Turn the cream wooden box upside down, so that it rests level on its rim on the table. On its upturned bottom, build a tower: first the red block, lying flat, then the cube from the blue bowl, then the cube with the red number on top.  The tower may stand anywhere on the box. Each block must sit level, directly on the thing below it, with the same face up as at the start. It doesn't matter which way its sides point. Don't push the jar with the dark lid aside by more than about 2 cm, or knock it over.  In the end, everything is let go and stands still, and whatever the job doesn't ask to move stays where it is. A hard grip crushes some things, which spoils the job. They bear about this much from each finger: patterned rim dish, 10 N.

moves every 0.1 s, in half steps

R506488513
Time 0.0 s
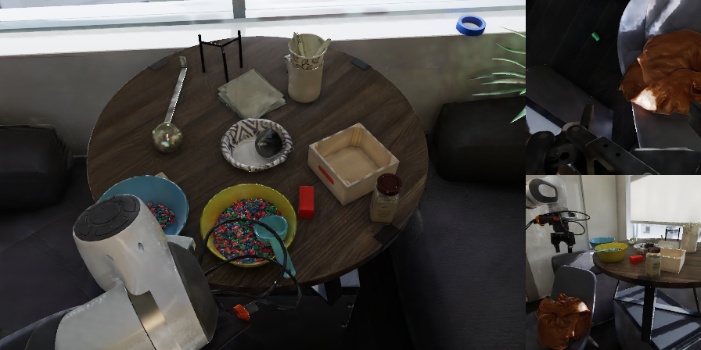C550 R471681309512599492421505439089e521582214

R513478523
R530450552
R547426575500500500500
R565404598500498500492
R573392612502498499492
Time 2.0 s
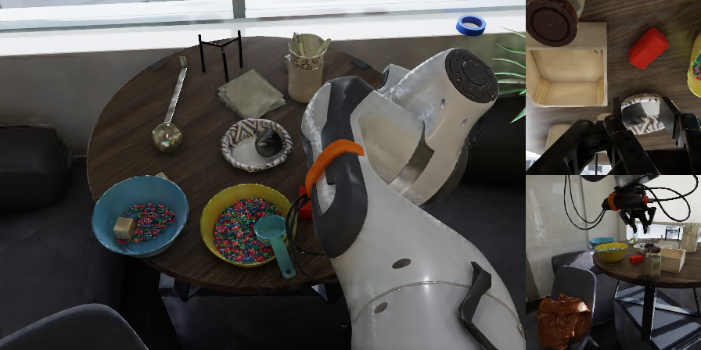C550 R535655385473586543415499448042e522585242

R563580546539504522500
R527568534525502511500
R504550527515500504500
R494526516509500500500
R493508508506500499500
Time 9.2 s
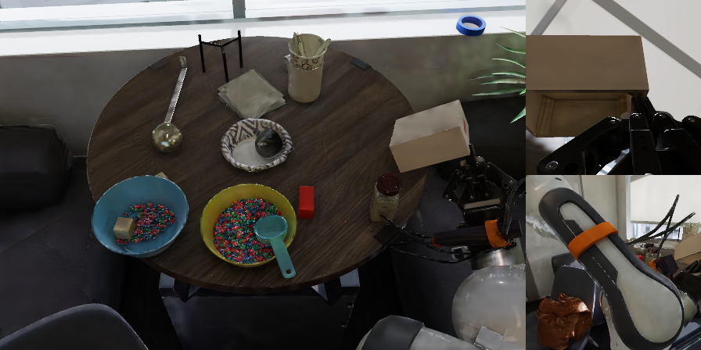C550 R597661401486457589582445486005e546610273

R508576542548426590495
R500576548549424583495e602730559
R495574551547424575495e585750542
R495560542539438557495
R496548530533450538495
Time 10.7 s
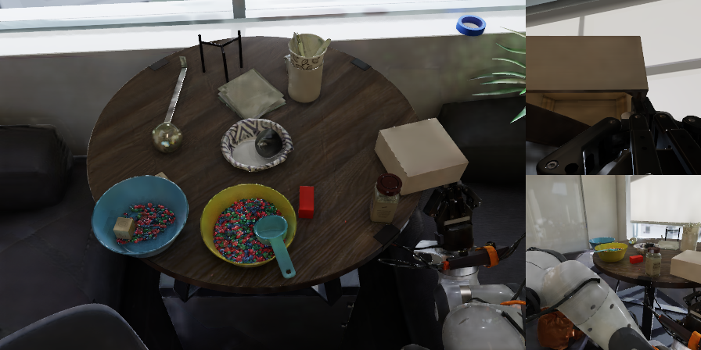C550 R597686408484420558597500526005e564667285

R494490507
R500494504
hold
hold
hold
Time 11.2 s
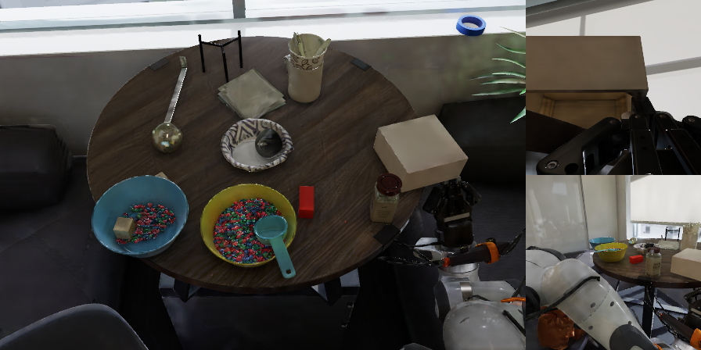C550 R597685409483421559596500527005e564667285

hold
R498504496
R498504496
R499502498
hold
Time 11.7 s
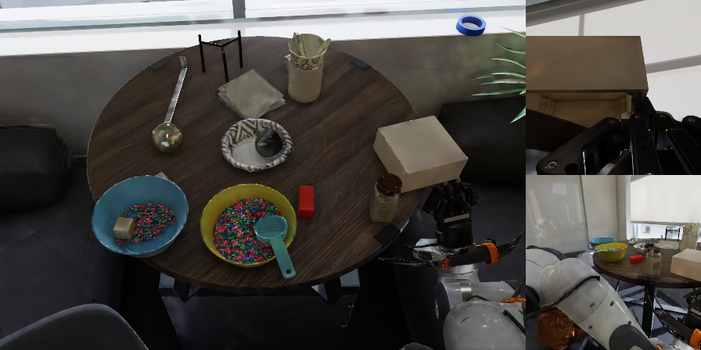C550 R597686409484421559596501527005e564666285

hold
hold
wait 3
R499508498
R499514498
R500522500
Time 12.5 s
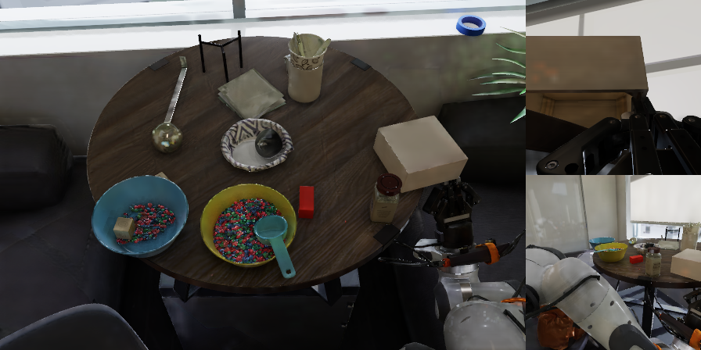C550 R597686409484421560596501527005e564666285

R500528500
R498532501
R499536503
R499528503
R500520504
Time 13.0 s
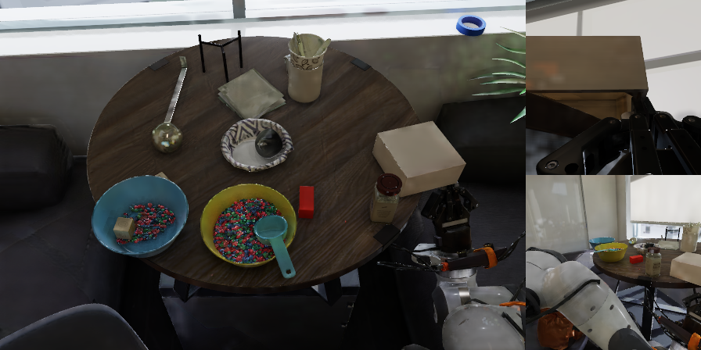C550 R597689409484422561596502527005e564668284

R500512504504500498516
R500508504504500498516
R498508505504500498515
R498510505504500498507
R498510505
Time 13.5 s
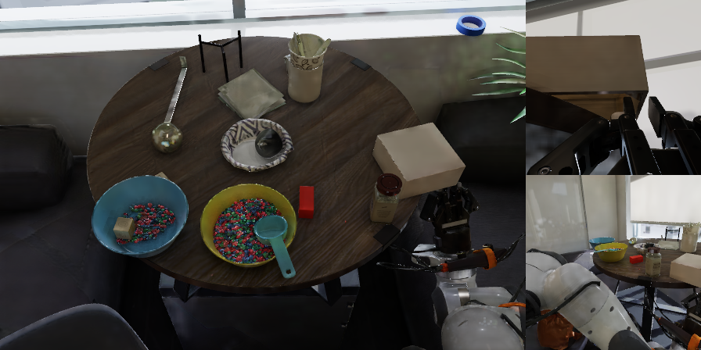C550 R597691409484422560596502527021e564669284

R498506505
R500498504
R502492504
R503490503
R503492503
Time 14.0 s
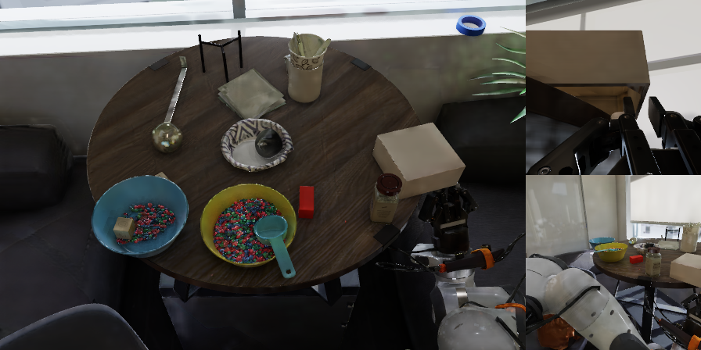C550 R597691409483421559596500527021e564673284

R503496501
R503508497
R504520489
R508544474
R512564459
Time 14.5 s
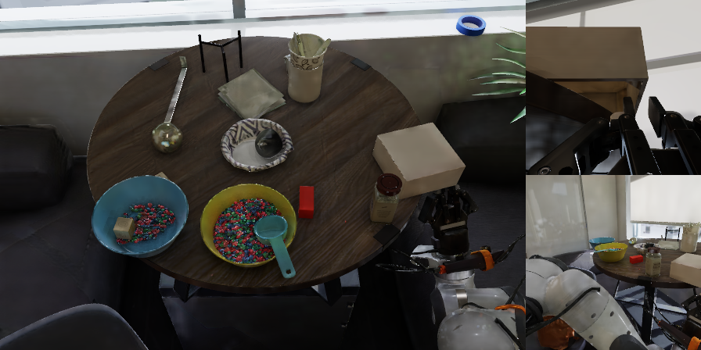C550 R597694409483422560596500527021e564673284

R517568437490510492500
R521562420483518481500e538432478
R519534417469534466500e538348476
R511504429468530468500
R502474428454542457500
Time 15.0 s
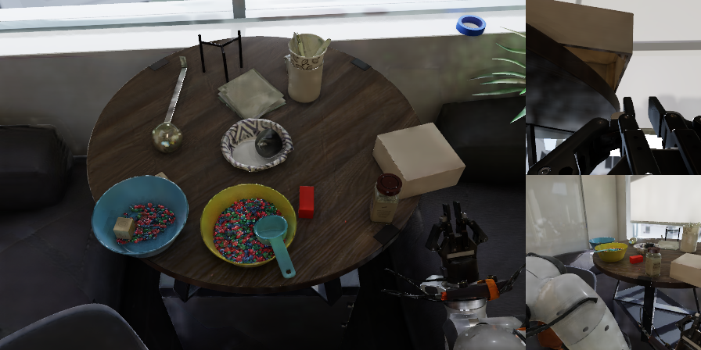C550 R603706399483431571599489513021e567666281

R489454432442552445505
R482450431428564434505
R466464425417568428507
R453494407408572423500
R445508395406572415505
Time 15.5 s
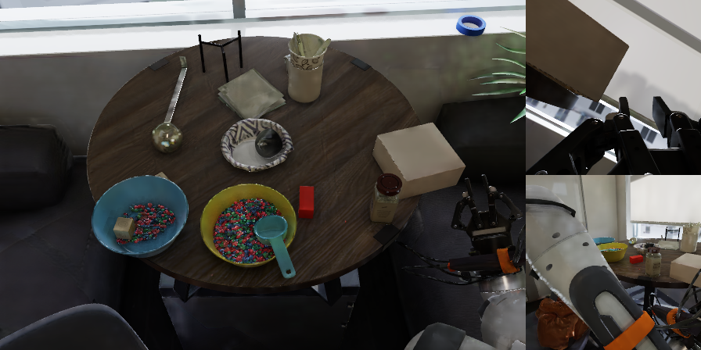C550 R609686402487461591583445488029e560629277

R444504387407568413500
R441488386411552411505
R444456402420534407500
R458416433428510401506
R468396460432492399500
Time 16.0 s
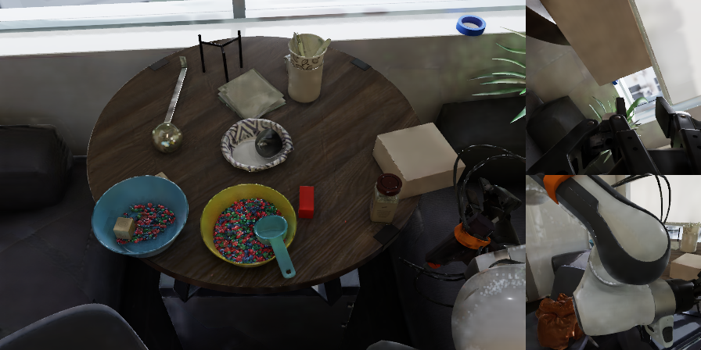C550 R606682393508512599540409507034e539599263

R478402475436472398507
R487416491440458398500
R492442502445442400505
R495464509450434404500
R497490512455426411505
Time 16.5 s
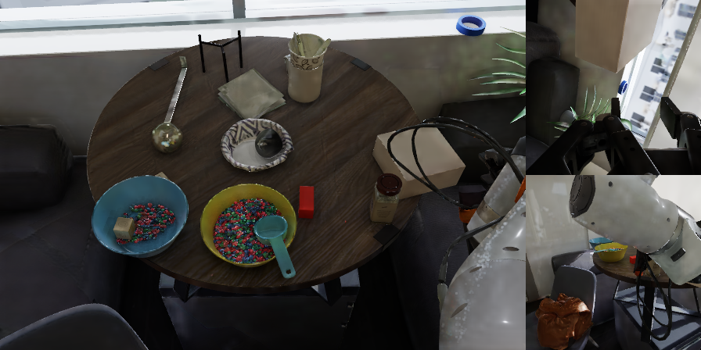C550 R603664392501547588465417544043e533592255

R497504512459420415500
R494522516463410420505
R494536516467404423500
R497546517471398423500
R500552515475394426500
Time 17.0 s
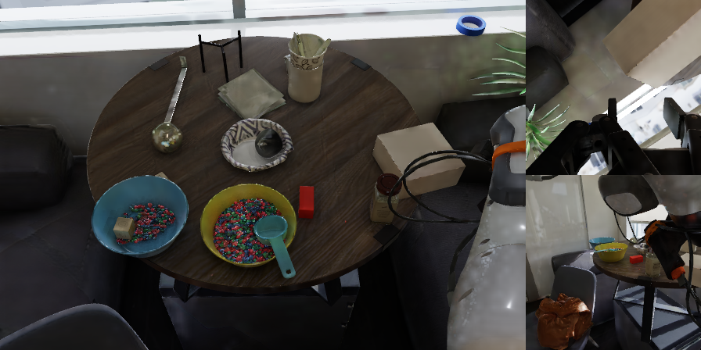C550 R602664394488566574416453528049e535595259

R503556516477390427500
R507558515481388430500
R507560515484386431506
R508560514487386433506
R506562513488384435506
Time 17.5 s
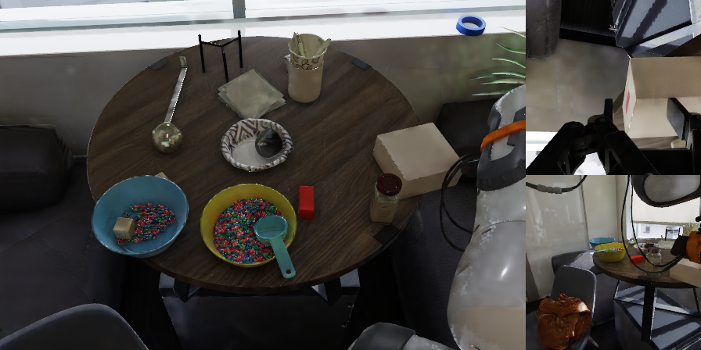C550 R602672397478581554405496468055e541604269

R506562513491382436500
R507562510490396445500
R508562507492408453500
R507552501493436470500
R506544495494456483500
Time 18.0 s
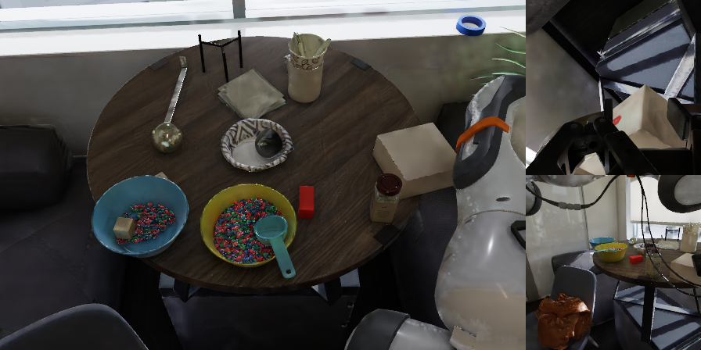C550 R602682401481591538444521420056e545615278

R506528489494474492500
R504516485495484498500
R501510484496488500500
R499506483496490500500
R497508484496490500500
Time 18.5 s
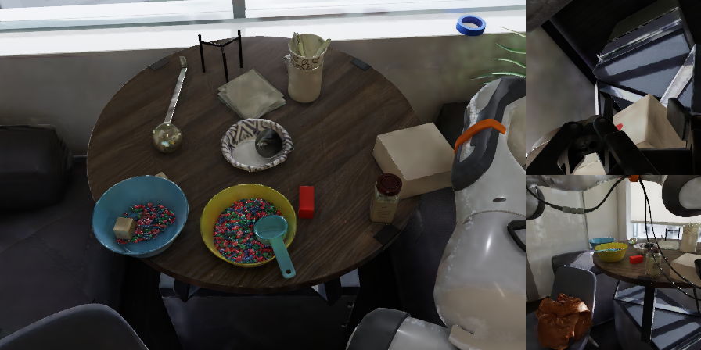C550 R603684401482591537449523417056e546617279

R496510482496490500500
R495508485496492502500
R497506488496494502500
R498502492
hold
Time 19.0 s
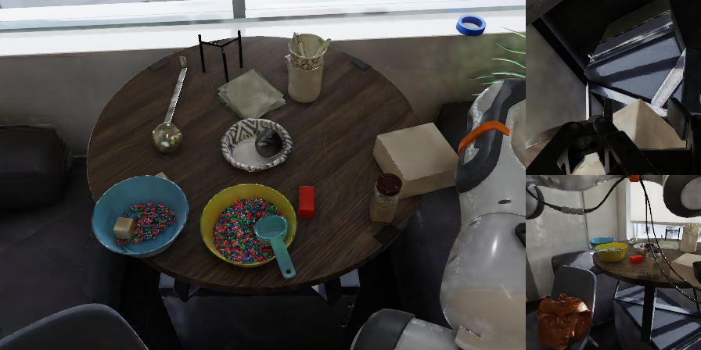C550 R603685399480592533453521414056e547617279

hold
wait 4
R494500505
R486500508
R470500516
R455500523
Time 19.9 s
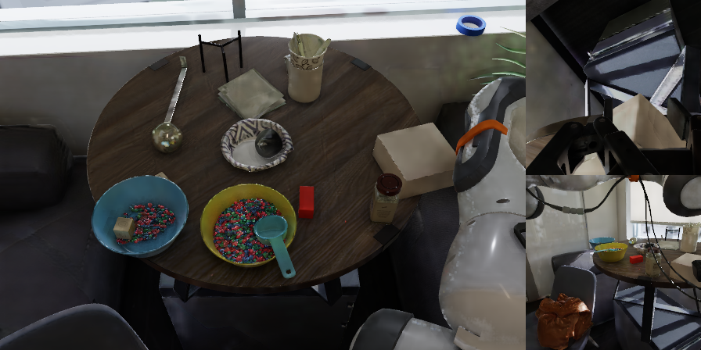C550 R601685400479592533454521414056e546618279

R443500530
R436500534
R433500537502506499500
R435500541502508499500
R437500540501508497500
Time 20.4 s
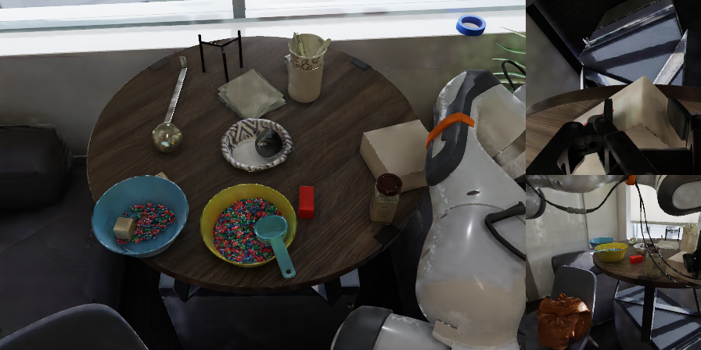C550 R588685406478592533455520413056e542618281

R437502540501508497500
R448502535501506497500
R459504530503506497500
R486488517503508497500
R506472508504508498500
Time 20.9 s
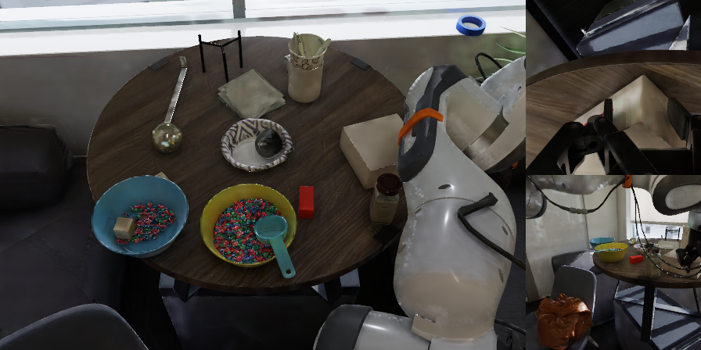C550 R579684410478592532455520413056e538617282

R511432495502508499500
R510396484502506499500
R482364471
R457344463
R425348455495498502505
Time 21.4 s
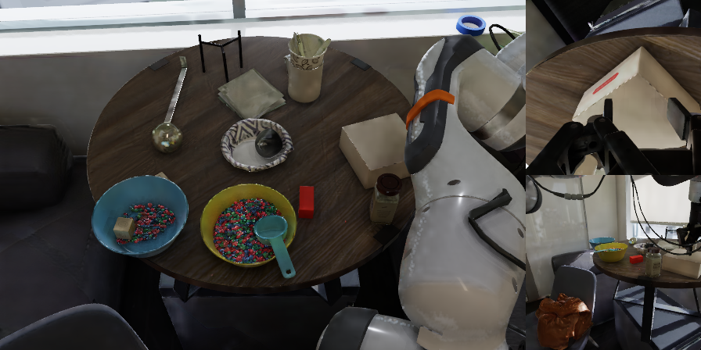C550 R578665408479592534455522413056e538613279

R404358449492494502506
R381398442487484501511
R367432440483476501507
R354476435478470501514
R347504434478466501508
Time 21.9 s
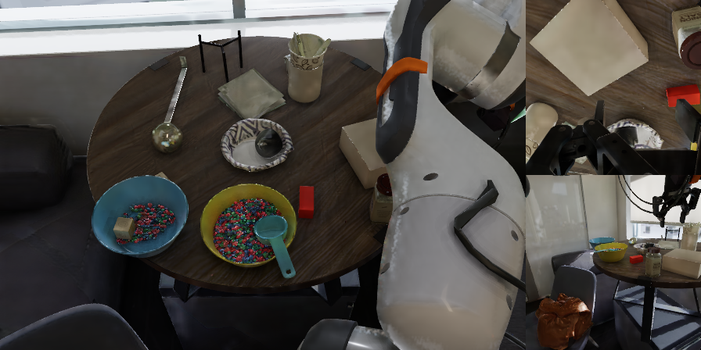C550 R558647399474594524466515407069e532605273

R354544435480464500513
R362574433480464500506
R382606435483468501509
R397626439486472502500
R422628450492480502505
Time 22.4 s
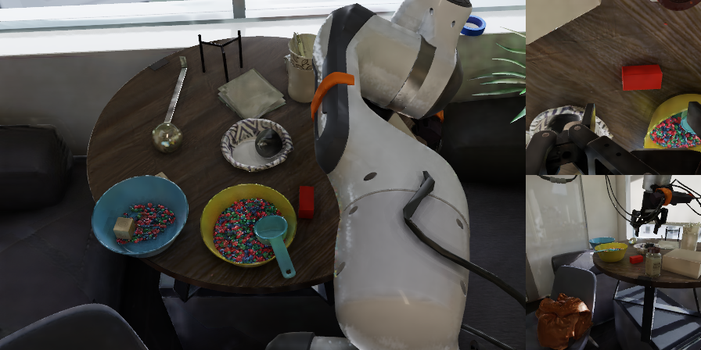C550 R531662390471596503489500401087e524602271

R439624462496488500500
R456608472
R466592478e495478474
R477566484e499478474
R485546487507502501500
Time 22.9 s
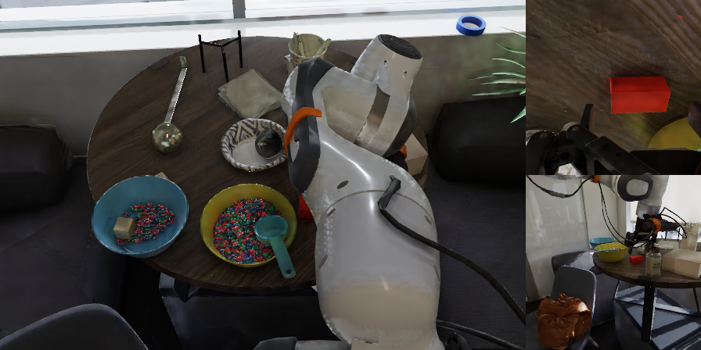C550 R522682388471596499495497400088e521602271

R494520487507502501500
R501504488507502501500
R502496490507502501500
R503494492506504499500
R503496492506504499500
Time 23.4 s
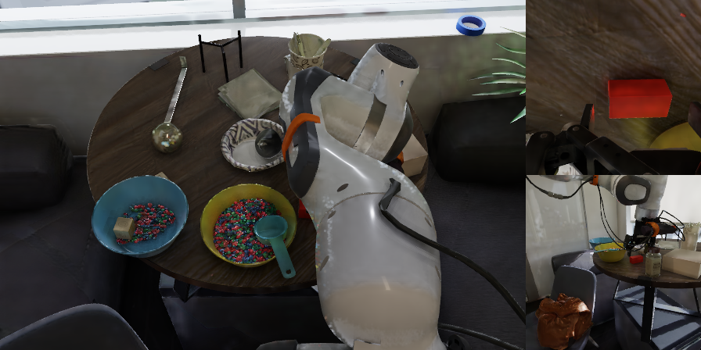C550 R521684387471596499495498400088e521601270

R503498492504504500500
R502500490
R500502491
R500504496
hold
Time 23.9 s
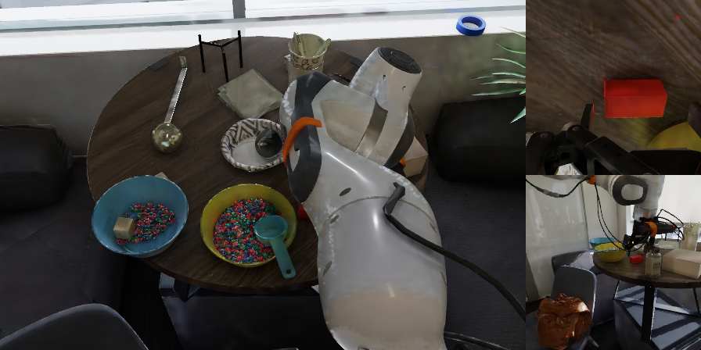C550 R522684386471596502493500400088e521599268

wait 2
R500500504
R500498504
R500498504
R500498504
R500498504
R500498504
R498506505
R497514508500498500500
R493526508
R492538510
R492540510
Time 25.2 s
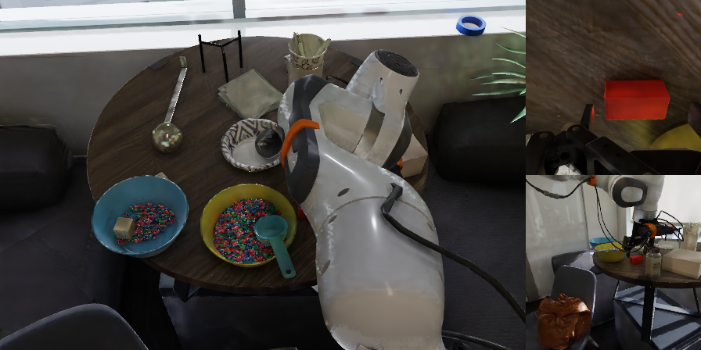C550 R521686386471596502494500400088e521600268

R494538507
R495528504500498500460
R497518503500498500460
R498510501501498502460
R498508501501498502460
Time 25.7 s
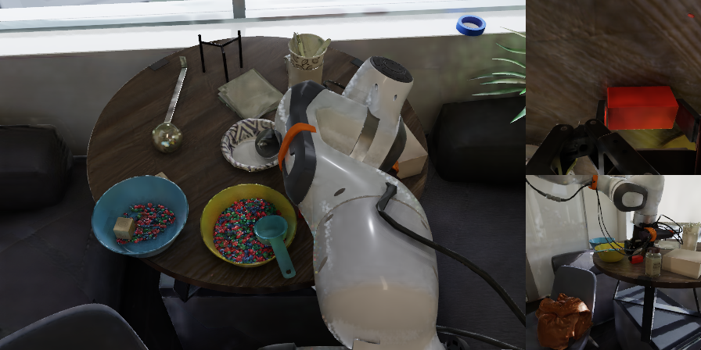C550 R520689387471596501494499400067e521601270

R498508501501498502460
R498508501501498502460
R498508501501498502460
R498508501501498502460
R498508501
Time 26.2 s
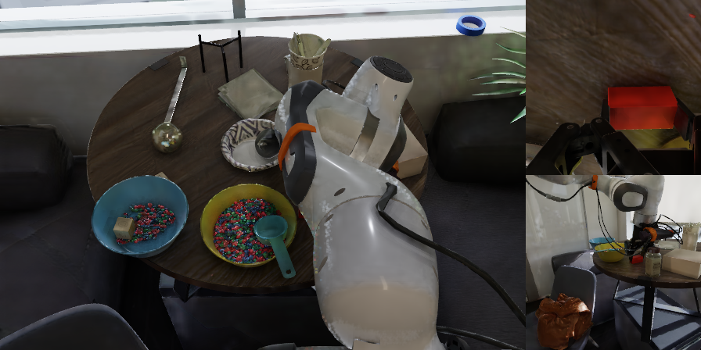C550 R520689387471596501495500400060e521601270

R498508501
R500508500
R500508500
R504494500
R509478500
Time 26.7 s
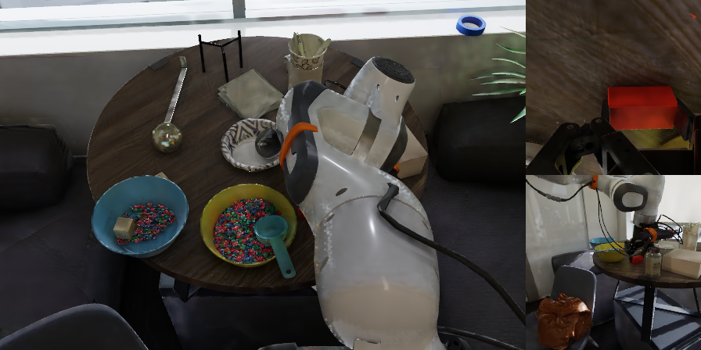C550 R520689387470595501495500400060e521600270

R525438506499512498490
R540400510499524498490
R557366524499550498490
R566346529498572501490
R571364531496590502490
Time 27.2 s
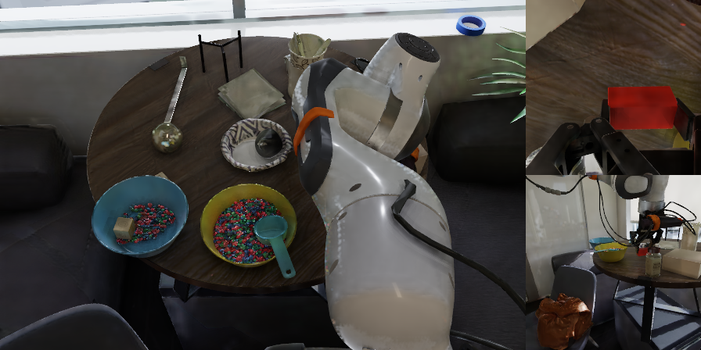C550 R528678392473596509476502403060e522600269

R572390533495602504490
R574428537495608504490
R574456546496612502490
R573472550498612501490
R572478553497612499490
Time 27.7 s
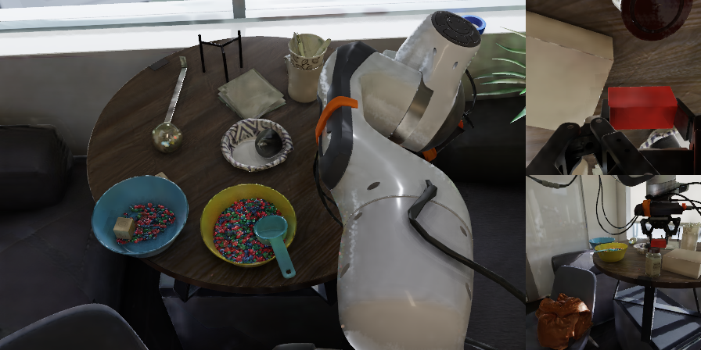C550 R545666400482595525417499444060e523600268

R576480555497614497490
R579478556496614495490
R576482555497604493490
R571486553497596493490
R552504542497570493490
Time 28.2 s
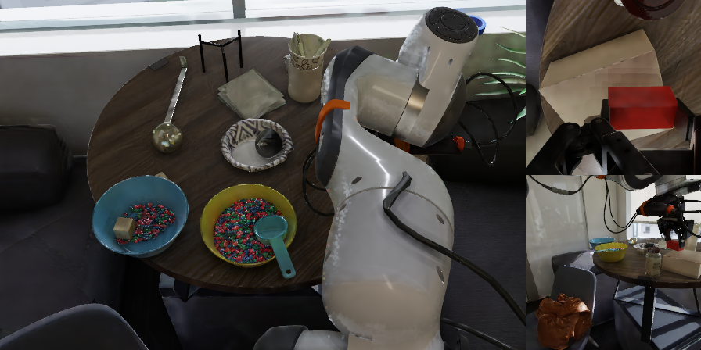C550 R558667408498595530400496505060e522604274

R537518534498550490490
R521520521498530490490
R510514513498518490490
R503496507498510492490
R503484501498506492490
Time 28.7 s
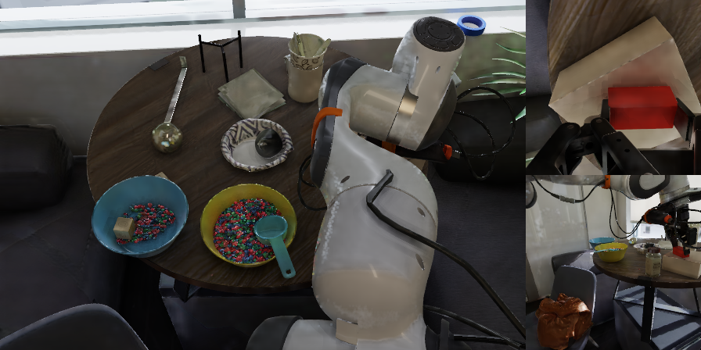C550 R561673412503595530402497520060e521609278

R502484499497506493490
R502484499497506493490
R502484499497506493490
R502484499497504493490
R500484500497504493490
R498486501
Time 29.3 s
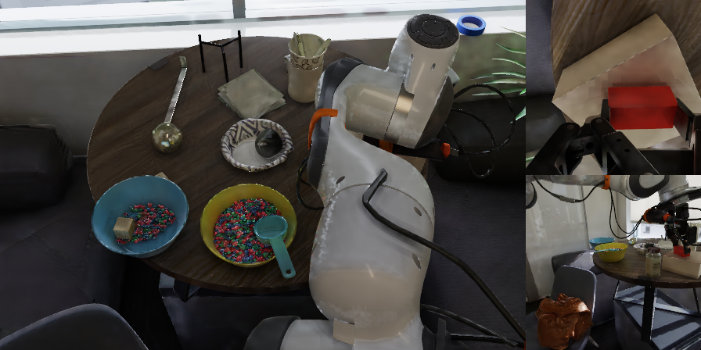C550 R562672412505595529402499522060e521609278

R499490498
R500496496
R502500495
R503502497
hold
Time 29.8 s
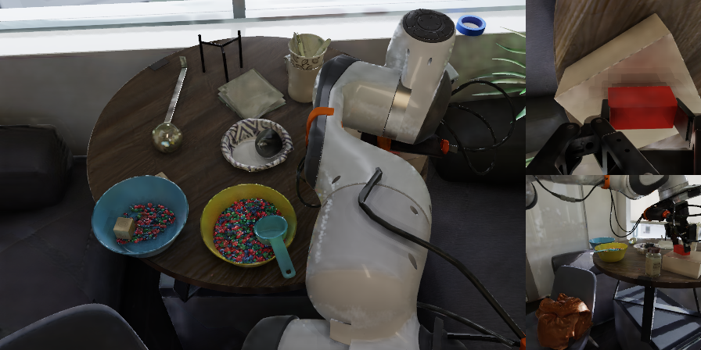C550 R562671412507596528403501523060e520609278

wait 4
R500502500
R500506500
R501512502
R501516502
R500518504
R500518504
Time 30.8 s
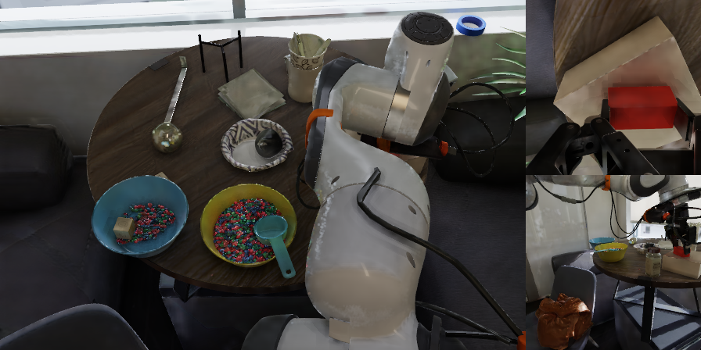C550 R562673412507596527403501523060e520610279

R500512504
R500510504
R500510504503498501527
R500510504503498501527
R500510504503498501527
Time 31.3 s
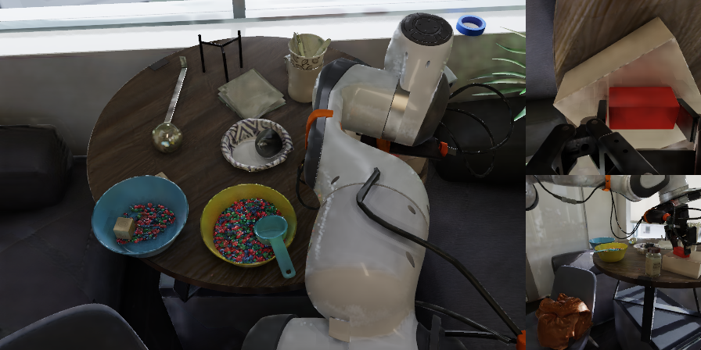C550 R562674412508596527403501523070e520610279

R500508504503498503522
R497502503503498503513
R496496502
R496494500
R493494499
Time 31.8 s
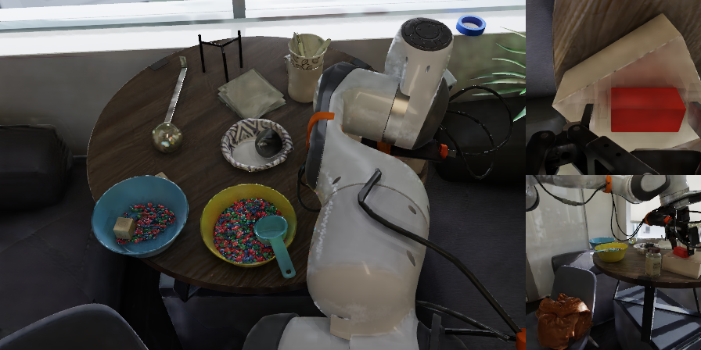C550 R562675413508596528403501522088e521610280

R494494496
R496494495
R496494495
R498496495
R498498495
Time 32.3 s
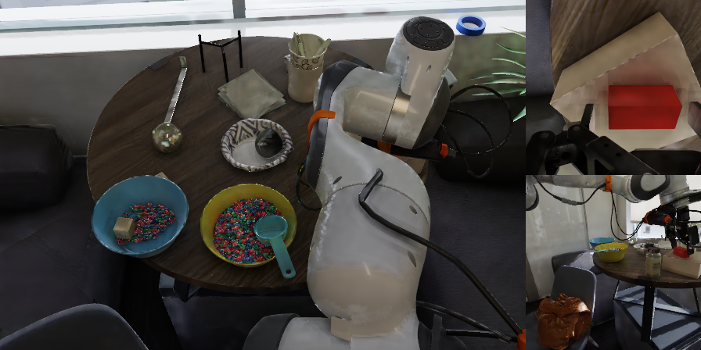C550 R562674413507596529402500522088e521610279

R498484492
R498470492
R493434485
R487404477497498499500
R458402466497486499500
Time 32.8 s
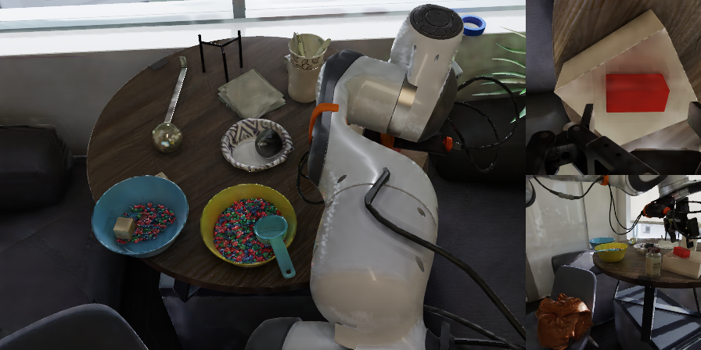C550 R561666412505595531402498521088e521607276

R433412458497476497500
R395450449496460495494
R366488438495448494494
R349514428495442494492
R346522427497438493500
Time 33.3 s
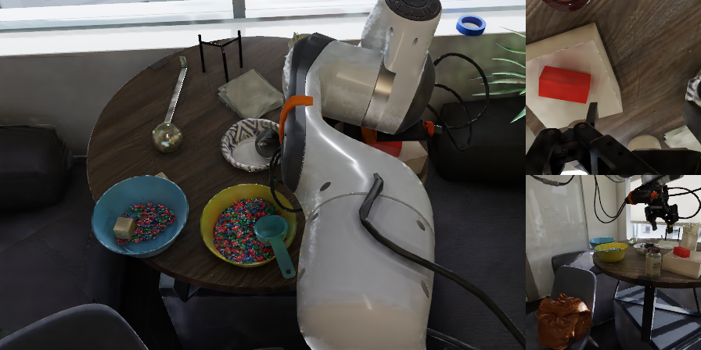C550 R537657405494595531400497492080e517598266

R350520426498438492493
R356514425501438493500
R361508427503438492493
R365504430504438494500
R366502434504438494494
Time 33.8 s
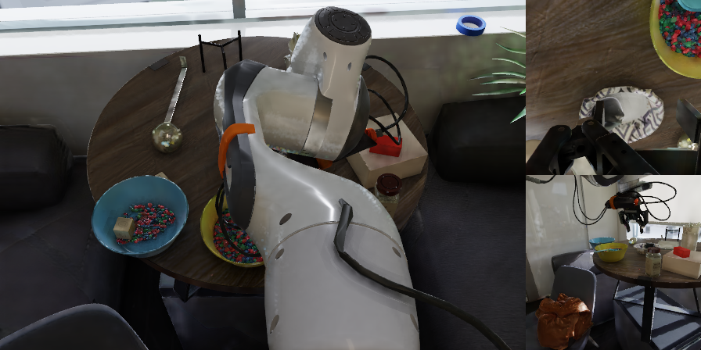C550 R505659392482595526413497451071e514591255

R368502437504438494500
R366502443505438496494
R365502445505440496500
R364502448504440498493
R362502449502440499500
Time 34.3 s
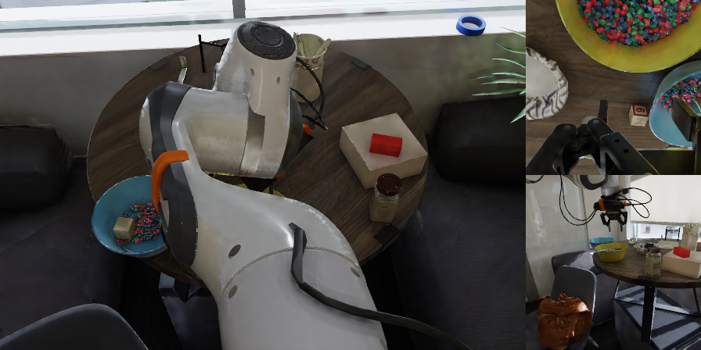C550 R475659381473594520441500420062e511588249

R363504450500440500494
R365506450498440501500
R373522457498444501494
R381538466498448501500
R407566483497460499500
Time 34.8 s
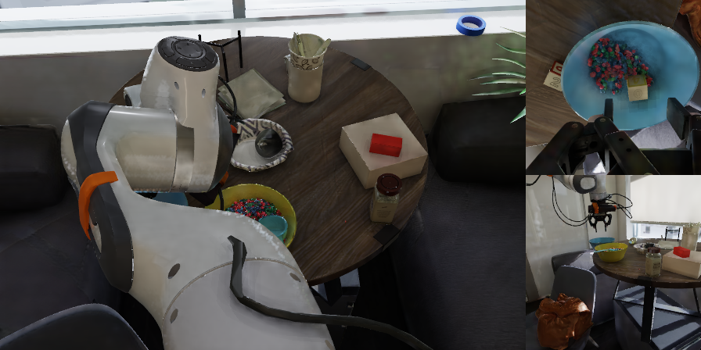C550 R447661368467594509476501403055e507589248

R427588498497472499500
R454598514497486499500
R469596529
R485576533
R491556533
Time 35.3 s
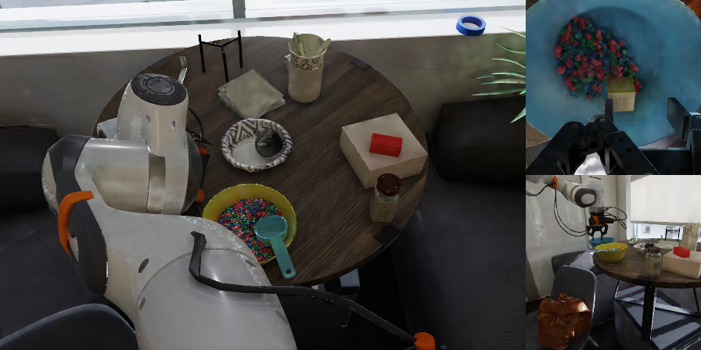C550 R437677366466594504487499401055e503591253

R498532529
R502516528
R504508527
R505506526
R505506526
